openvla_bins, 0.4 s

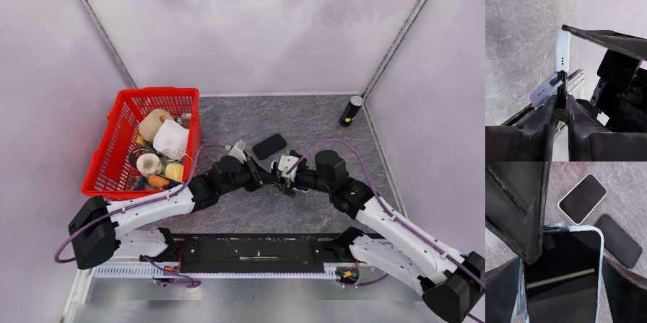R 122 41 736, -78 -16 60, 30 -95 13, 78. L 95 52 714, 80 -26 54, 43 -37 -82, 8. Camera 851, -3 -49 -87

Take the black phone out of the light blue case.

128 128 131 143 135 132 206 128 128 128 128 128 128 0
